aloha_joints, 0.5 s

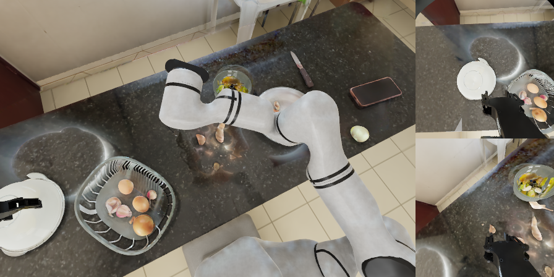R joints 100 87 -122 -51 -107 -95 275, 469 -32 65, 34 0 -94, -59 -78 -21, 39. L joints -76 -41 127 42 83 111 -178, 376 403 143, 8 4 -100, -3 -100 -4, 61. Camera 180 11 645, 32 -15 -93, -43 -90 0
[-1.330, -0.718, 2.218, 0.738, 1.448, 1.946, -3.111, 0.98, 1.754, 1.516, -2.133, -0.896, -1.868, -1.663, 4.794, 0.63]

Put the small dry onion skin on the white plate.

[-1.330, -0.718, 2.218, 0.738, 1.448, 1.946, -3.111, 1.00, 1.782, 1.570, -2.149, -0.809, -1.893, -1.626, 4.787, 0.65]
